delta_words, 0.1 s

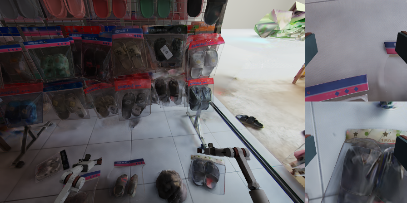R 363 819 582, -4 81 59, 99 11 -9, 78. L -396 827 533, -1 68 73, 100 2 0, 78. Base. Camera 1015, 0 55 83, 100 0 0

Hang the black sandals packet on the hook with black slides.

R left 28 down 37 near 31 tipnear 12 cw 5 tipleft 2 L right 0 tipaway 0
